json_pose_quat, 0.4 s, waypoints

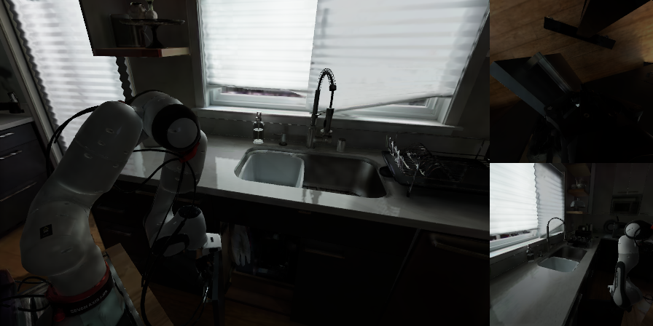R 318 -10 -254, 4 3 -100, -26 96 2, 0. Camera 26 -581 568, 60 66 -46, 74 -68 0
{"arm": {"position": [0.318, -0.010, -0.254], "rotation": [0.022, -0.132, 0.991, 0.011], "gripper": 0.000}}

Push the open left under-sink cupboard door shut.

{"arm": {"position": [0.376, -0.063, -0.255], "rotation": [0.057, -0.135, 0.989, 0.026]}}
